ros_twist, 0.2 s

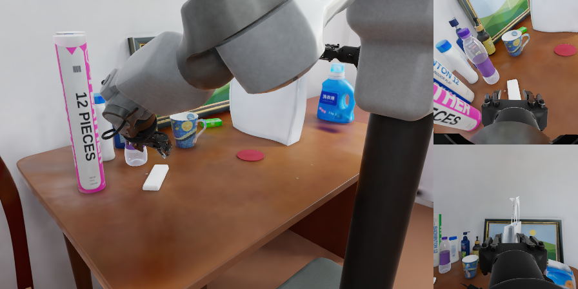R 379 -151 321, 95 30 7, 30 -95 2, 41. L 427 383 93, 57 -45 -69, -76 -61 -22, 61. Camera -287 788 446, 70 -61 -38, -66 -75 0

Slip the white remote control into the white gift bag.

right_twist: {linear: {x: 0.000, y: 0.000, z: 0.000}, angular: {x: 0.00, y: 0.00, z: 0.00}}
right_gripper: {position: 0.040}
left_twist: {linear: {x: -0.097, y: 0.107, z: -0.110}, angular: {x: -0.41, y: 0.67, z: 0.31}}
left_gripper: {position: 0.064}
